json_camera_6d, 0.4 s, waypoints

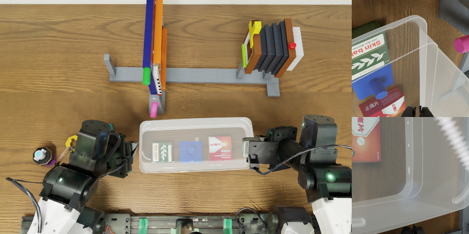R 216 53 756, -38 -26 89, 0 -96 -28, 0. L -108 71 762, 43 -20 88, 0 -97 -23, 0. Camera 890, 1 -33 -94
{"right": {"position": [0.216, 0.053, 0.756], "rotation": [-0.924, 0.105, -0.368, 0.001, -0.961, -0.277], "gripper": 0.000}, "left": {"position": [-0.108, 0.071, 0.762], "rotation": [-0.905, -0.100, 0.414, 0.004, -0.974, -0.227], "gripper": 0.000}}

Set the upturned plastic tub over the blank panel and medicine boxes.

{"right": {"position": [0.187, 0.078, 0.774], "rotation": [-0.872, 0.106, -0.479, 0.013, -0.971, -0.238], "gripper": 0.000}, "left": {"position": [-0.101, 0.067, 0.772], "rotation": [-0.856, -0.165, 0.490, 0.044, -0.968, -0.248], "gripper": 0.000}}
